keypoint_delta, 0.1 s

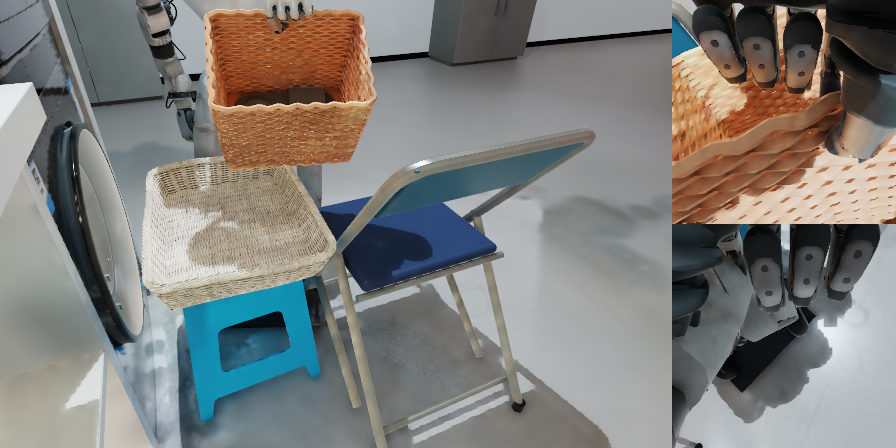R -355 448 1113, 77 51 38, 36 -85 39, 90, tips -35 -58 129, -40 -171 116, -7 -90 78, 6 -95 73, 20 -99 74. L -88 98 755, -19 72 67, 14 69 -71, 8, tips -1 85 134, -2 107 134, 3 91 84, 15 95 78, 26 99 74. Camera 615, 0 56 83, 100 0 0

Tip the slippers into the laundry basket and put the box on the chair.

R500500500 L504532505478465531482471515i500500500
